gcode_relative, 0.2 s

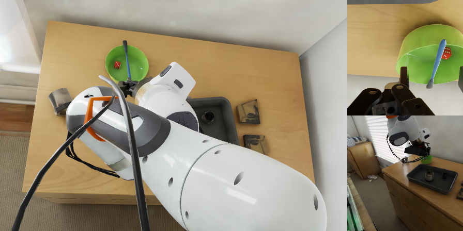R 626 -69 104, 59 12 -80, -20 98 0, 53. Camera 287 4 850, 32 -20 -93, 4 -97 23

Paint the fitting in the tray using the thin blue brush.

G91 G1 X4.5 Y3.6 Z1.2 A-0.1 B-1.3 C0.1 S52.9
